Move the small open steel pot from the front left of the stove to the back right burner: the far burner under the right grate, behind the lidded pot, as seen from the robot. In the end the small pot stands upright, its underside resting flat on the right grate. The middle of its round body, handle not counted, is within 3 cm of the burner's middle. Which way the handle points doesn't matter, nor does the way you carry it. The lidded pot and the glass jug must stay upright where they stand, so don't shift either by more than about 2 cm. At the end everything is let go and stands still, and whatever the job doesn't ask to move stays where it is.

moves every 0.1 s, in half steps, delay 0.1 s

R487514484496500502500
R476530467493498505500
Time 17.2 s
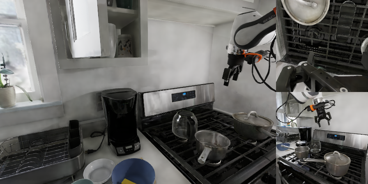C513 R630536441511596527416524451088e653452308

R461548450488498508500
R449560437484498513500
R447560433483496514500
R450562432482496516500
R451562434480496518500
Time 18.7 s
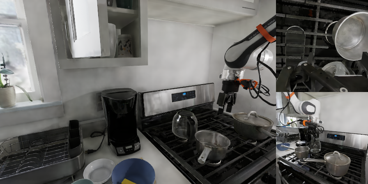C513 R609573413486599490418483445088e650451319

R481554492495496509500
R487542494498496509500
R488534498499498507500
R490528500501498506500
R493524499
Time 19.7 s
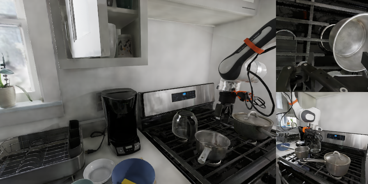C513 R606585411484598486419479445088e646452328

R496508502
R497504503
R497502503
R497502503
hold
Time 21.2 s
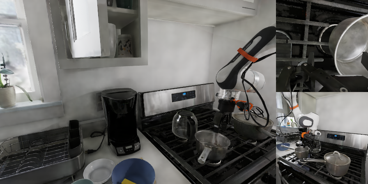C513 R604595409481597488420477444088e642453334

R493536499
R493530499
R493524499
R490522500
R490522500
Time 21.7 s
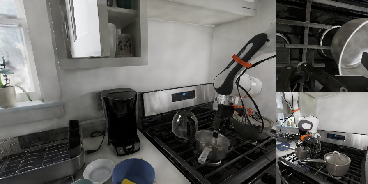C513 R604601409482597487420478444088e638454338

R488522498
R490520500
R490514500
R492508501
R492504501
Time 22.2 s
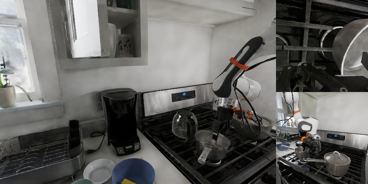C513 R603604409482598487420478444088e636455340

R490502502
R490502502
R493502502
R495502503
R499502504
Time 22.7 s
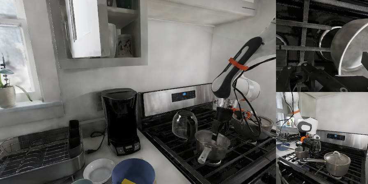C513 R602605408482598487420478444088e636455340

R501500506
R503500505
R502500504
hold
hold
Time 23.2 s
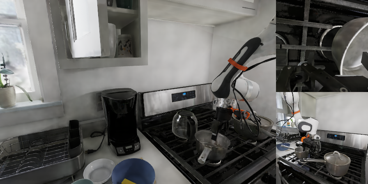C513 R602605409482598487420478444088e636455341

hold
hold
R500498497500500500460
R500498497500500500460
R500498497500500500460
R500498497500500500460
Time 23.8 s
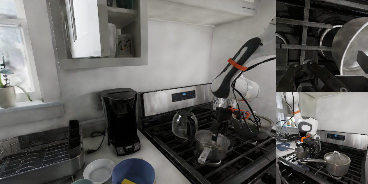C513 R602605409482598487420478444064e636455341

R500498497500500500460
R500498497500500500460
R500498497500500500460
R500498497500500500466
R500498497500500500476
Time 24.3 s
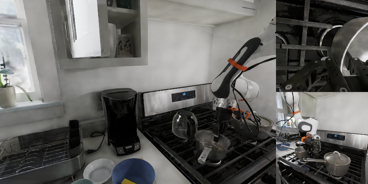C513 R602605409482598487420478444015e635455341

R500498497500500500486
R501498498500502500493
R501498498500502500493
R501498498500502500493
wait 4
R501484496
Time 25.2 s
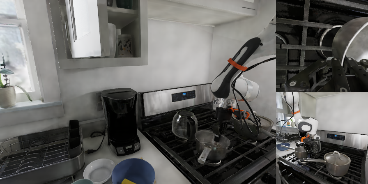C513 R602605409482598487420478444007e636455341

R502468494
R502436491
R503406490
R503368487
R508342484
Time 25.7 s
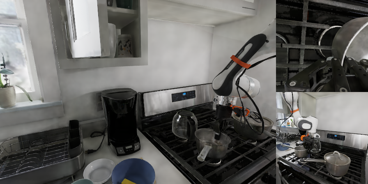C513 R602598408484598487419479445007e640453335

R511344483
R511356486
R509400489
R508440494
R507472498
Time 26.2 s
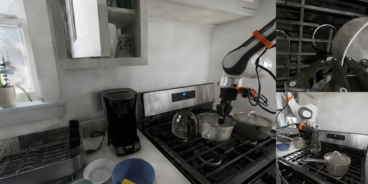C513 R602576406481597488420477445007e651451319

R506488499
R507492501
R503490503
R502490504
R499490504
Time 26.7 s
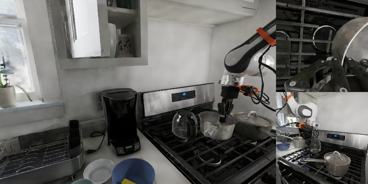C513 R604576405482598487420478445007e652451317

R497490503
R496492505
R497494503
R499498504
hold
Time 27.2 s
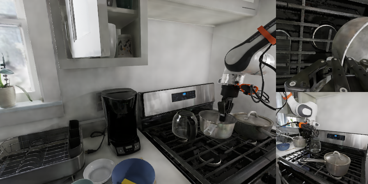C513 R603575406482598488420478444007e652451317

hold
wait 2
R512488510
R525472520
R544450541
R555434559
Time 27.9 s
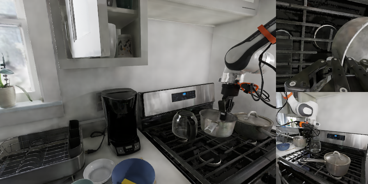C513 R606572408483598487419479445007e652451317

R560432568
R559438572
R557448573500494503493
R553462577499494502493
R551474583499492502493
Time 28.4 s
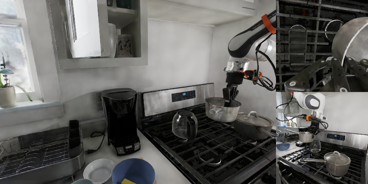C513 R617559420482598489418479447007e653451318

R548482589497492500493
R547490594497494500493
R546494598497494500493
R545496599497494500493
R542502602497494503493
